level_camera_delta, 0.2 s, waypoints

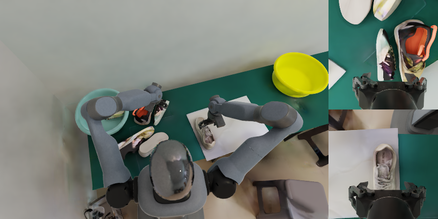R 269 1205 495, -2 100 0, -96 -2 -27, 98. L -54 1173 653, 8 95 30, -90 -6 44, 92. Camera 1331, -1 89 46, 100 2 0

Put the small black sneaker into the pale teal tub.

R500500501500500499501 L501533506499500500501
